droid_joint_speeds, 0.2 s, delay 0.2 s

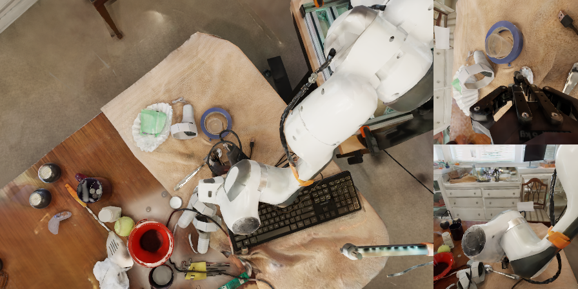R joints 41 37 -8 -104 -33 119 25, 539 209 59, 9 -59 -80, -48 68 -56, 13. Camera 555 292 1152, -3 -11 -99, -97 26 0

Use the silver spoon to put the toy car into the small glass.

[0.00, 0.02, 0.00, 0.01, 0.00, -0.01, 0.01, 1.00]
